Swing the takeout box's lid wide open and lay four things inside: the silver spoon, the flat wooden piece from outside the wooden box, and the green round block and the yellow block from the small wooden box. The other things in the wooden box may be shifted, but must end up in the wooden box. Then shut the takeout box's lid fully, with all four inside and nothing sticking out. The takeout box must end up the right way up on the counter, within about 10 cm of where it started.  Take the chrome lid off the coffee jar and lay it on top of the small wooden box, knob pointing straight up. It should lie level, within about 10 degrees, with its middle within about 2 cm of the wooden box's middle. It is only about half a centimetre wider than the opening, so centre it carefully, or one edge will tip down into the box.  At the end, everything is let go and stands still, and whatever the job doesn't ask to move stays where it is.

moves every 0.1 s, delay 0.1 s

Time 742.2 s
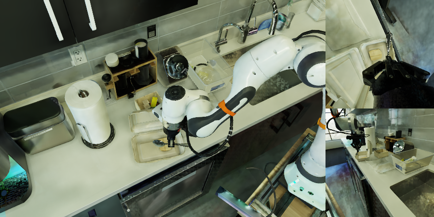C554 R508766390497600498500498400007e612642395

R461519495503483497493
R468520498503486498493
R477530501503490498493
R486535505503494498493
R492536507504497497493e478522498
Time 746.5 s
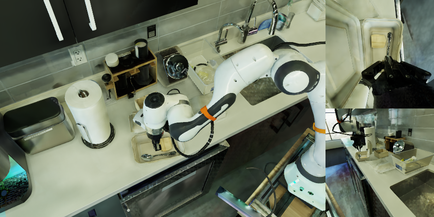C554 R493768392499600503524504403012e601652396

R516427537501475492500
R515429537500474492500
R514433539500474492500e515484493
R513435541500473492500e511487493
R511454541500475492500
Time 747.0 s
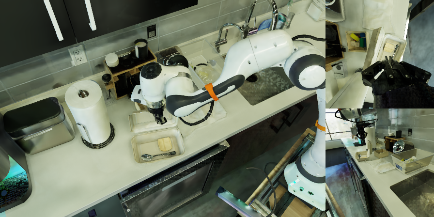C554 R496742409505599510551507414012e608645395

R510472542500477493500
R508487543499479494500
R507496531499485495500
R503506531499485495500
R500514533500484495500
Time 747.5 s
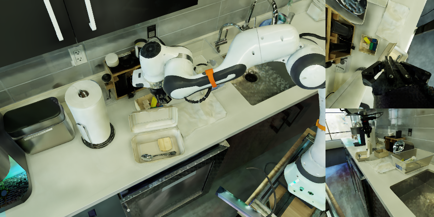C554 R499732425508599515570505429012e609644396

R498519538500482495500
R498517531499486495500
R494522528499486496500
R491527526499485496500
R488532527500483496500
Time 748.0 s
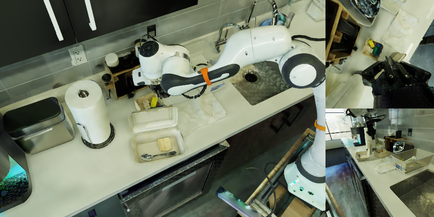C554 R499739437510598519581503441012e606650400

R488528521500486497500
R486530521500485497500
R484532522500484497500
R482535525500483497500
R484530521500486497500
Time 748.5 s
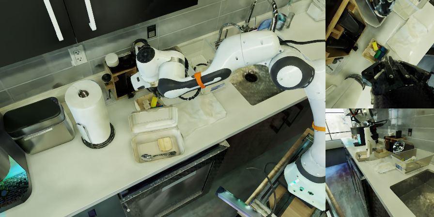C554 R496750446511597523589500455012e602658404

R484532521500486497500
R484530521500486498500
R485528520500486498500
R486526519500488498500
R488521515500490498500
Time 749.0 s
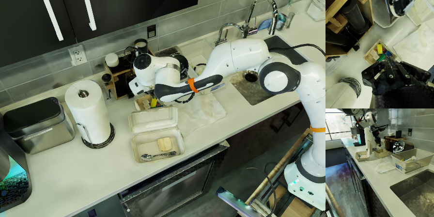C554 R492761454511596527595498469012e597667406

R489517512500491498500
R490514510499492499500
R492512509499493499500
R493511509499494499500
R494510509499494499500
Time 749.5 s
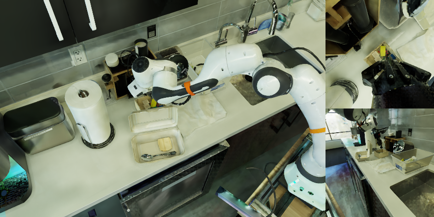C554 R490767458511595528597496476012e594673407

R494510508500494499500
R494511507500494499500
R495509506499495499500
R496507504499496500500
R497505503499496500500
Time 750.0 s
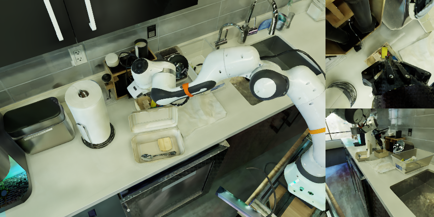C554 R489770460511595529598495479012e593676407

R498503503499497500500
R499502502499497500500
R499502502499497500500
R499503501
R500502500
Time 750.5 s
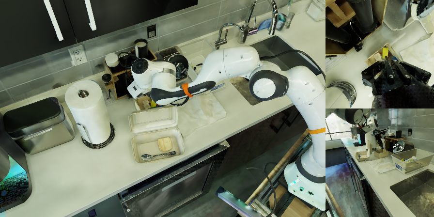C554 R488770461510595529598495481012e592677407

R500502500
hold
hold
hold
hold
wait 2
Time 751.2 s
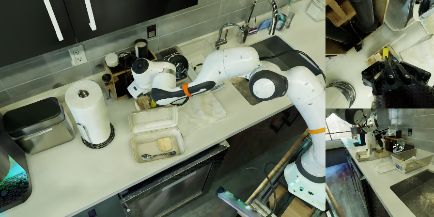C554 R488771461510595529598495482012e592677407

hold
hold
hold
R500510503500502499500
R501520506500503499500
R501528509500503500500
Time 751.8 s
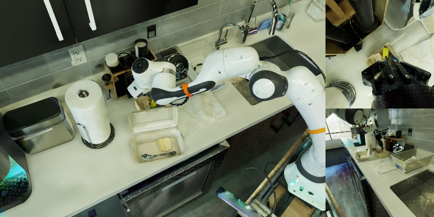C554 R488771461510595529598495482012e592678407

R501530509
R500524507
R499518505
R499513504
R499511505
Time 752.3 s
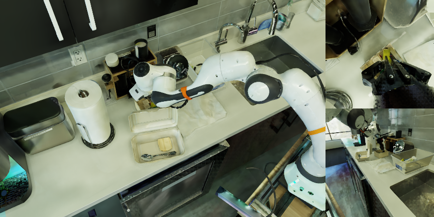C554 R490781464511596527598495480012e591684408

R499510505
R499509504
R499506503502501500531
R498503502502501499531
R498501502502501499528
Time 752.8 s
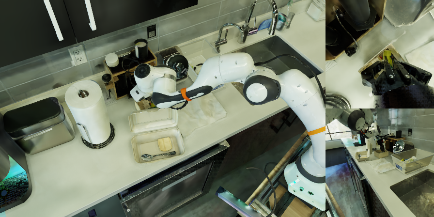C554 R490784464510596526598495480020e591686409

R498500502502500499519
R500500501502500499509
hold
R502500502
R502499502
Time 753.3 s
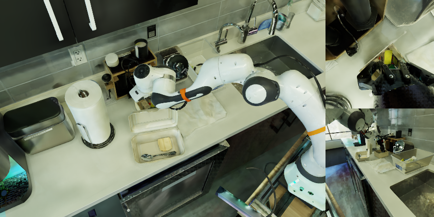C554 R489785465510596527598495479044e590687408

R502499502
R502499501
hold
hold
R500503499
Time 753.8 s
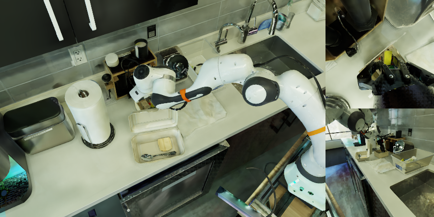C554 R489784465511595528598495480044e590687408

R500506499
R500508499
R500509500
R499507500
R498504500
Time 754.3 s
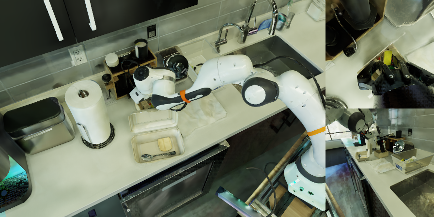C554 R490786465512595528598494480044e590688408

R498502500
R498501500
hold
hold
hold
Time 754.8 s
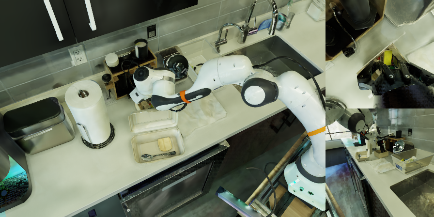C554 R490787465512595528598494479044e590688408

hold
hold
hold
hold
hold
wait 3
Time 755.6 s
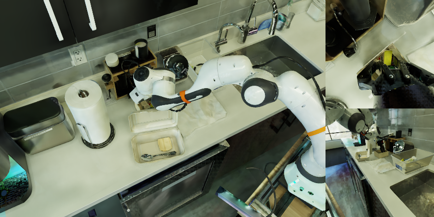C554 R489787465511595528598495479044e590688408

hold
R500501500500500500460
R500501500500500500460
R500501500500500500460
R502503499499500499470
